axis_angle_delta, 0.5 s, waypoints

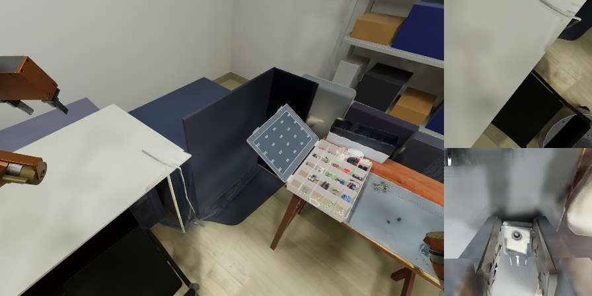R 388 -827 10, -11 5 -99, -52 -86 1, 15. L 606 457 408, 34 -2 -94, -1 -100 2, 84. Base. Camera 163 -3 728, 70 1 -72, 1 -100 0

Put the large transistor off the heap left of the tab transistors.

right position: 0.9 2.2 6.1; rotation: 0.91 0.29 0.29 1.1; gripper: 1.1
left position: 0.0 0.0 0.0
